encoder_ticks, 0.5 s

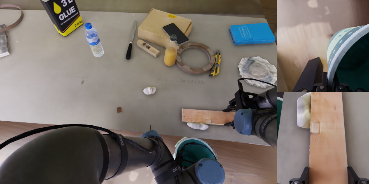R joints -87 -98 -137 -33 112 -87, 391 -313 22, 2 40 -92, 100 -1 2, 60. L joints -146 -116 -128 -26 88 -126, 136 -160 -70, 0 0 -100, 94 -35 0, 9. Camera 86 7 759, 48 10 -87, 10 -99 -5
1052,931,487,1669,3325,1054,60,382,724,591,1756,3055,611,9

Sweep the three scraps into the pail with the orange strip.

1061,1016,389,1686,3324,1062,20,382,724,591,1756,3055,611,0
